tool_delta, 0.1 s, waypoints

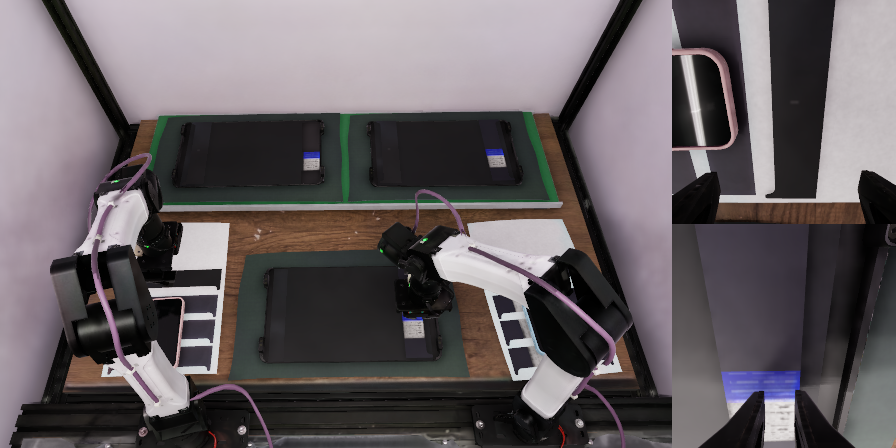R 155 922 372, 3 100 -3, 100 -3 1, 15. L -346 877 458, 0 100 -1, -4 1 100, 71. Camera 953, -1 84 54, 100 1 0

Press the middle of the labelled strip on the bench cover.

R503496513503503502492 L511503545501499500499
